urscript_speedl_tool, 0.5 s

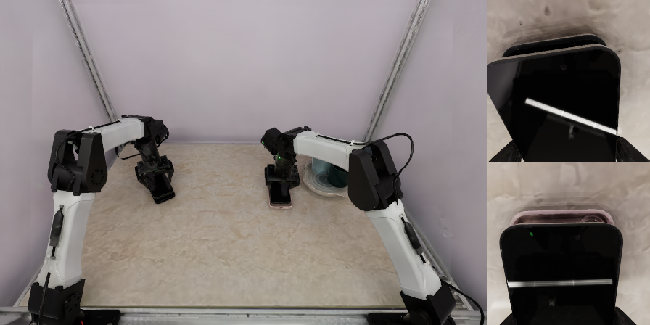R 135 616 610, 0 98 22, 100 1 -3, 72. L -315 614 626, 0 100 0, 91 0 41, 74. Camera 653, 0 64 77, 100 -1 0

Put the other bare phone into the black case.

speedl(in_tool([0.000, 0.001, 0.001, 0.00, -0.01, 0.00]), a=5) # right
rq_move(88) # right
speedl(in_tool([-0.001, -0.001, 0.000, 0.00, 0.00, 0.00]), a=5) # left
rq_move(88) # left
